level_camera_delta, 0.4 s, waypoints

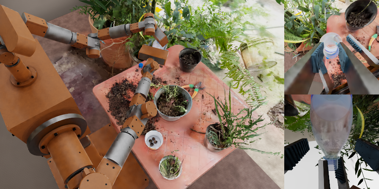R 101 945 947, 29 24 93, -95 -4 31, 88. L 104 908 951, 24 88 40, 59 20 -78, 26. Camera 1189, 0 85 53, 100 0 0

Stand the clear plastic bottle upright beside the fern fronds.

R500500500 L505495529488498502495
